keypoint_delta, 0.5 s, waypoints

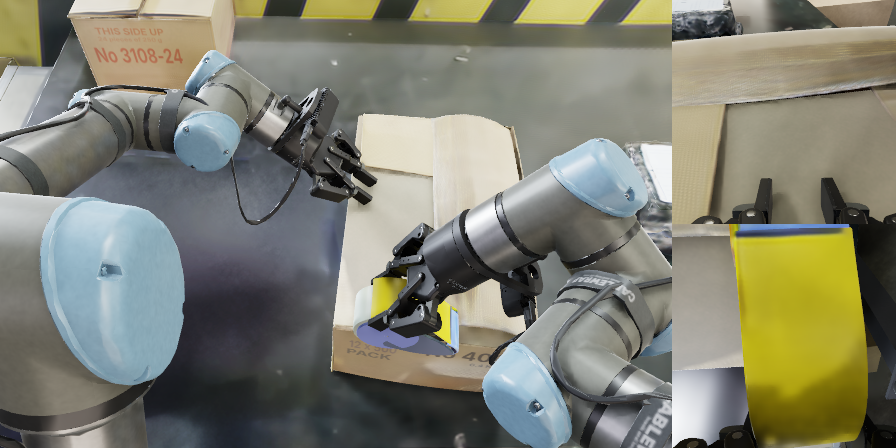R 74 597 320, -57 82 0, -11 -7 -99, 56. L 71 675 574, 80 57 -20, -24 0 -97, 36. Camera 855, 3 80 60, 100 -3 0

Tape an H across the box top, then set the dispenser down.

R471501504489493462497499541 L500500500498500495501500504
